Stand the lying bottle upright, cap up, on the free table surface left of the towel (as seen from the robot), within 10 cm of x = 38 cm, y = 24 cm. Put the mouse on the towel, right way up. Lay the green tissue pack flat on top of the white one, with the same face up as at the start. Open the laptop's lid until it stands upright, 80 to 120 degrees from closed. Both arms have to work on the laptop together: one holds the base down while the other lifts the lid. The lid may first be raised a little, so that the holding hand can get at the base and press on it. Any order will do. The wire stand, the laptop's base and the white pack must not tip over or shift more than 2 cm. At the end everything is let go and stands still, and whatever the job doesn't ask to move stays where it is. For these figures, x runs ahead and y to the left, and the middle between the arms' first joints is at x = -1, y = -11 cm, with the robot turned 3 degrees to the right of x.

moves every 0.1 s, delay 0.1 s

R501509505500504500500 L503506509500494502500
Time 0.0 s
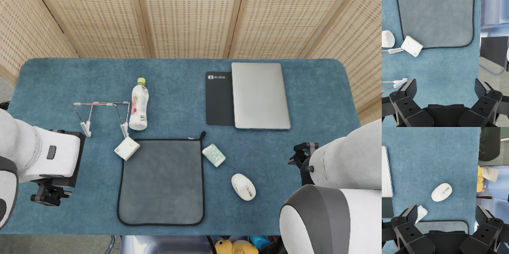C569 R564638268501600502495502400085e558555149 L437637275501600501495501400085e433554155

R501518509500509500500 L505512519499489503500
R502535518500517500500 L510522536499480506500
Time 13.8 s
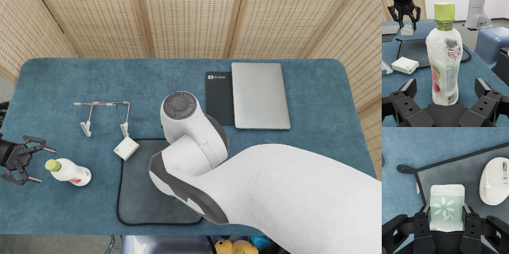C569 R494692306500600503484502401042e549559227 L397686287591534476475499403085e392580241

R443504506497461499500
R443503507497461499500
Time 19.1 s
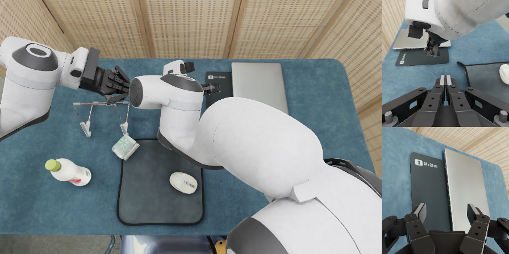C569 R527683356563565543575435489061e541576245 L467665343585553496494501400001e424568245

R551521529502484485500 L558538566498494503499
R535524519501489492500 L551534560498495502499
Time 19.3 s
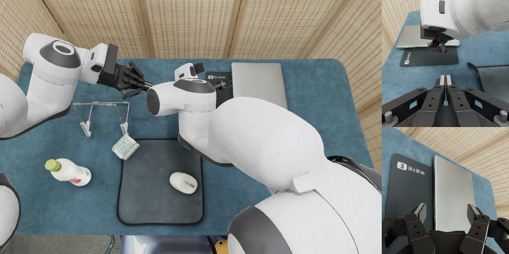C569 R540687363566555551566425495061e542579247 L478672353583556498497501400001e427574252

R523525511501492496500 L544530555499495502499
R513528505501496500500 L530522544499496500499
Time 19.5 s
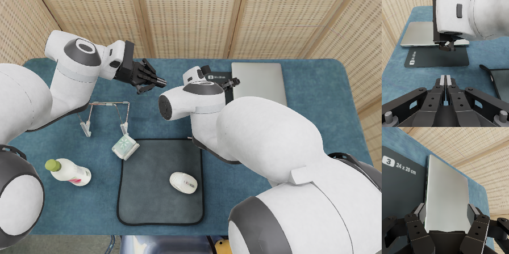C569 R545689365566553554563423498061e543580249 L484676358582557500499501400001e430578255

R509530502502498502500 L519515535499497500499
R507530501502499503500 L508508525
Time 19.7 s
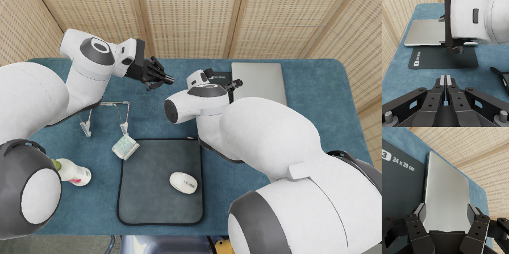C569 R548694365566551555562421500061e543583251 L491680364581558501500501400001e432583259

R507529502502499504500 L502504518
R504520503502500504500 L500502513
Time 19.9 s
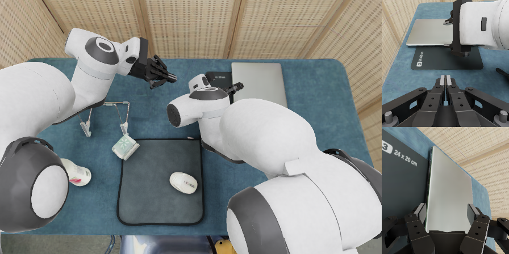C569 R550698365566551555561421500061e543584252 L491680365582558501501501400001e433585260

R501512505502500504500 L500501510
R497505506502500504500 L500502509
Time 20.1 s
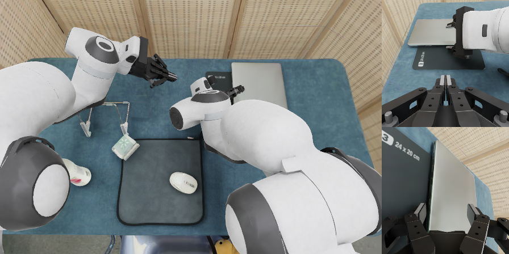C569 R551701364566551555561421500061e543586253 L491680366582558502501501400001e433586260

R495501506502499505500 L500502508
R495501505502499505500 L500503507
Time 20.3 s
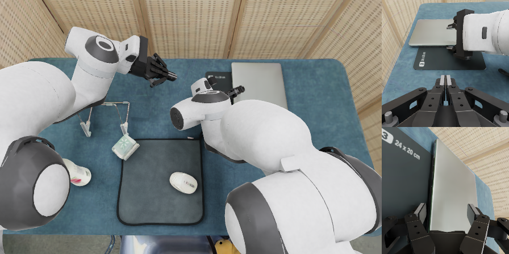C569 R551701365566551555561421500061e543586253 L491680367582558502502501400001e433586261

R496501504502500504500 L501503504
R498501502501500503500 L501502501
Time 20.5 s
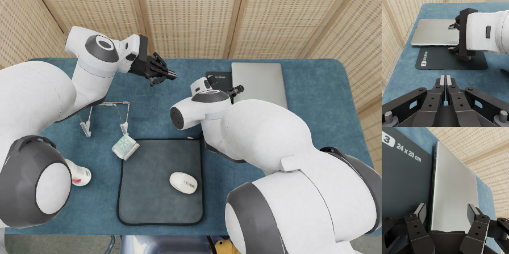C569 R550701365565552556562422500061e543586253 L491680368582557503503501400001e433587261

hold
L501499497
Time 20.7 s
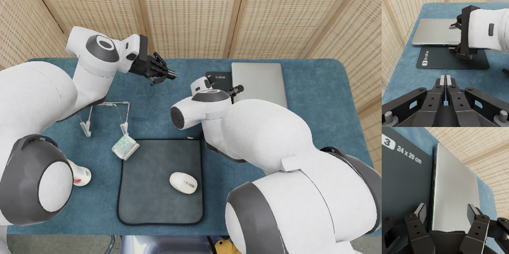C569 R550701365564552556564423499061e543586253 L491681369582557503503500400001e433588262

L500497496
L500497497
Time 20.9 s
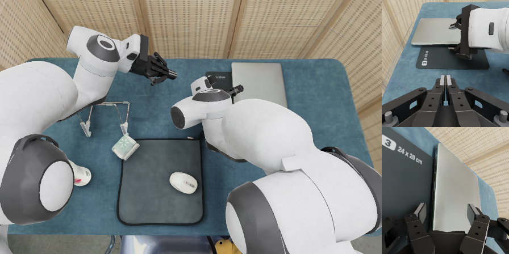C569 R550702366564553556564423499061e543586253 L491681369582558502502500400001e433588262

L499498497
L499499498
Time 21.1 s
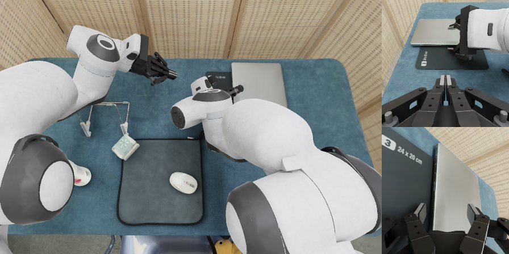C569 R550702366564553556564423499061e543586253 L491681369582558502502500400001e433588262

L499499498
L499499498
